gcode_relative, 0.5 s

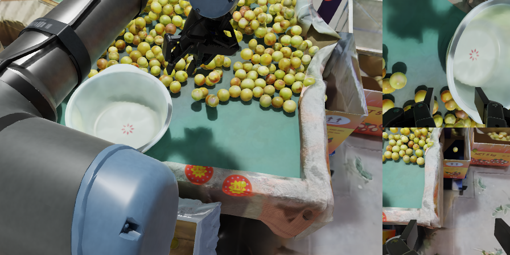R 372 -365 410, 46 0 -89, -1 -100 0, 88. L 633 76 182, -17 38 -91, -34 85 41, 50. Camera 154 15 757, 49 3 -87, 8 -100 1

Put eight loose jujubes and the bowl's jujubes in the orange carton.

M2
